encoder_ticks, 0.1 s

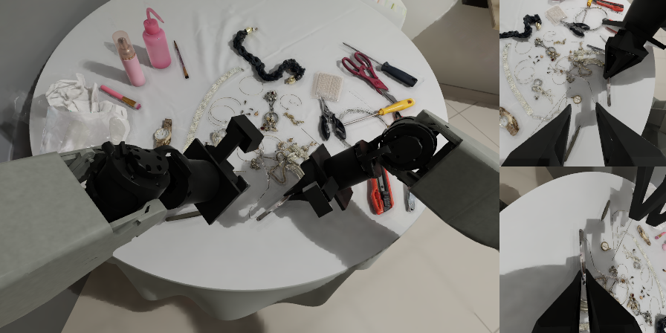R joints -20 -24 46 96 28 4 67, 464 87 43, -5 67 -74, 74 52 42, 7. L joints 35 71 -68 -118 52 29 7, 467 189 103, 40 -53 -75, -82 -57 -3, 39. Camera 255 195 526, 49 -6 -87, -4 -100 4
1818,1776,2571,3143,2369,2096,2808,7,2447,2855,1271,709,2645,2382,2123,39

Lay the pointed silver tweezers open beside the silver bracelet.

1846,1746,2567,3188,2389,2062,2803,0,2450,2872,1276,694,2655,2386,2128,40
